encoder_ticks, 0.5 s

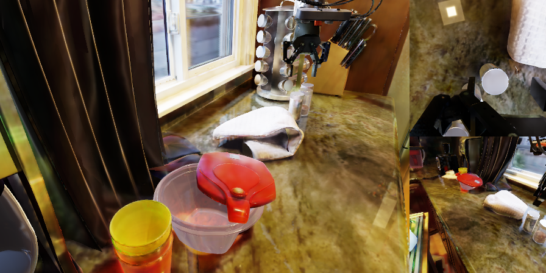R joints -11 14 -12 -103 10 107 22, 548 -182 158, -13 17 -98, 74 67 2, 69. Camera 211 599 371, 62 -63 -47, -72 -70 -1
1928,2207,1915,880,2165,3262,2293,69

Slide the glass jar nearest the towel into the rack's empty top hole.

1914,2268,1911,930,2198,3231,2327,68
